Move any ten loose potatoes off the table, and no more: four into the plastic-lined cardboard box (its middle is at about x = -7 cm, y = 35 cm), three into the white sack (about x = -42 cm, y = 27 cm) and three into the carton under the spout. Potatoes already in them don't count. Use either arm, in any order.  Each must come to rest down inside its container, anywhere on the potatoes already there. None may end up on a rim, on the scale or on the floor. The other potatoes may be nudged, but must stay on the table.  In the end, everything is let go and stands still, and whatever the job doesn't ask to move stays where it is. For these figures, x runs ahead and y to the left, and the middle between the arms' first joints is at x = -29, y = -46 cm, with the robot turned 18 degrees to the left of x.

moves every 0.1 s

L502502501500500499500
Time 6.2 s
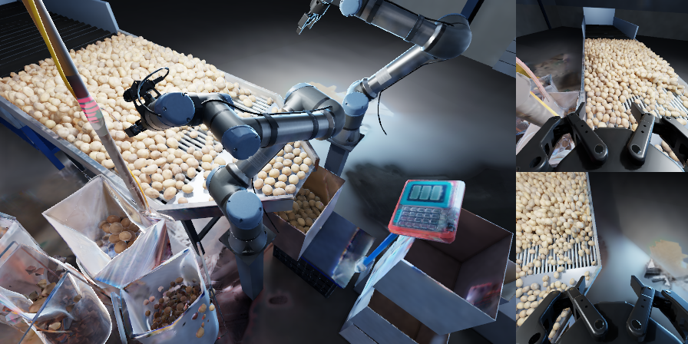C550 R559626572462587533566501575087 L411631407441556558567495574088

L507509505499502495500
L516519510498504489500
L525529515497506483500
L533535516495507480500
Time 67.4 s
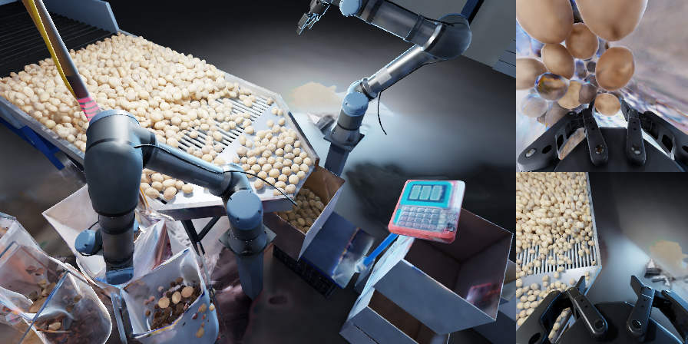C550 R559626572462587532566501575087 L383774355533592522565462565058

L499497500500500500507
L494482500
L489468499
L483450499
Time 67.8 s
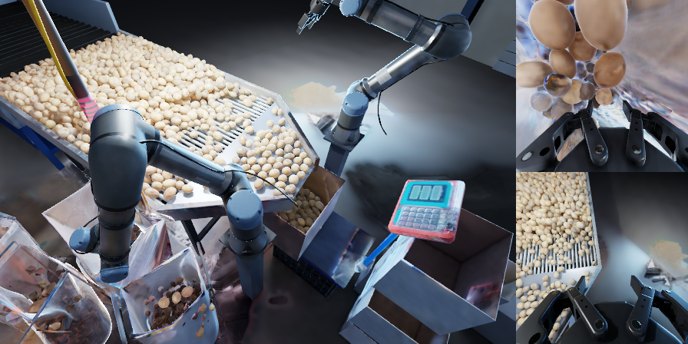C550 R559626572462587532566501575087 L381766355533592522565461565061

L482443499
L480436499
L481436499
L485435499499498500500
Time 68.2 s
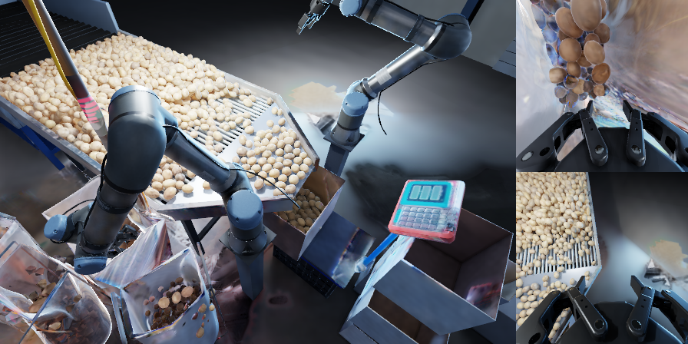C550 R559626572462587532566501575087 L375744355533592522565461565061

L490435499498497500500
L503436498496493500500
L513437497495491501500
L529443496493486501500
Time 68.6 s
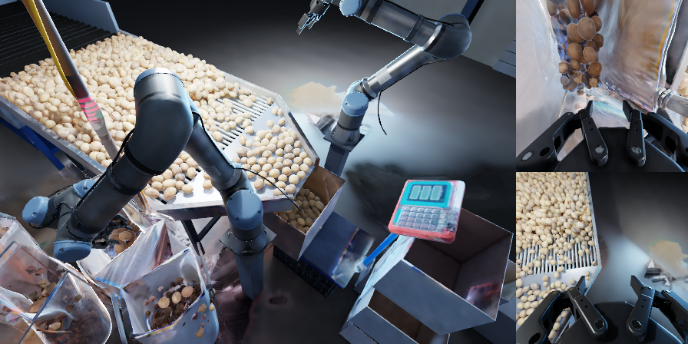C550 R559626572462587532566501575087 L377721354531593520559464573061

L538449496492484500500
L547457496492481500500
L549461495492481500500
L551464496492480501500
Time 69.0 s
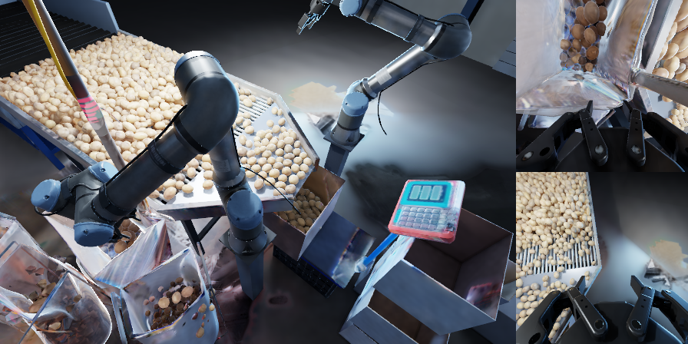C550 R559626572462587532566501575087 L393705352526595518540473588061

L551464496491481501500
L550463500492480501500
L548463503492480501500
L545464509493480501500
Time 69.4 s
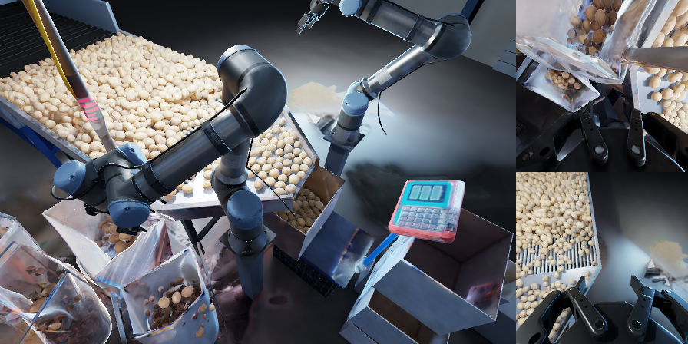C550 R559626572462587532566501575087 L411692352521597514516482597061

L543465513493480502500
L540464519493480502500
L537464522493480502500
L534464528494480502500
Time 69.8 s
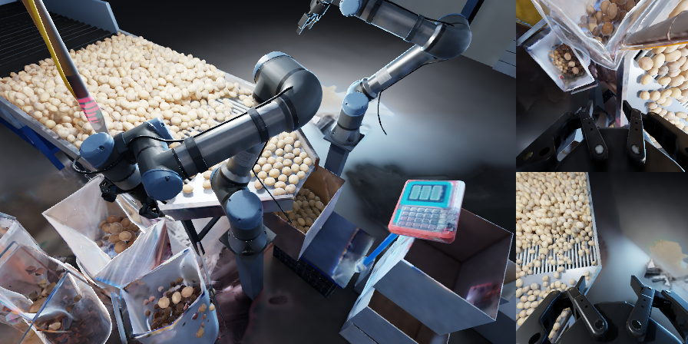C550 R559626572462587532566501575087 L426679359516598510491491599061

L531464532494480502500
L528463539494480503500
L527464542494480503500
L525463545495479503500
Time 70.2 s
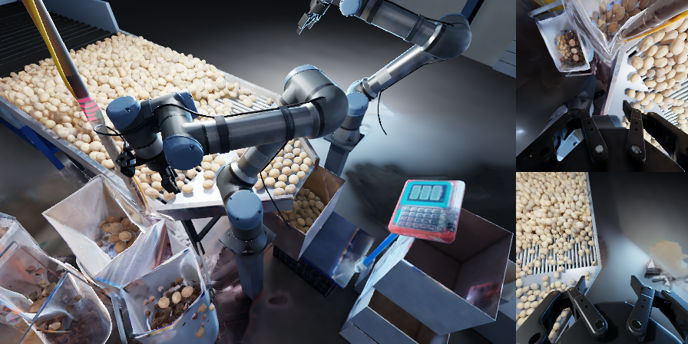C550 R559626572462587532566501575087 L437666373511599507466497594061

L525464545496479503500
L524463546496480503500
L525464546496480504500
L525463547496480504500
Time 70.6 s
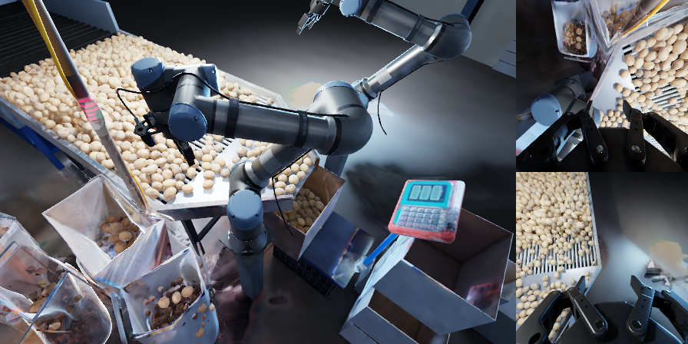C550 R559626572462587532566501575087 L446653389505600504443500582061

L525464546496479504500
L522467542497481503500
L520471537497483503500
L512483521498491502500
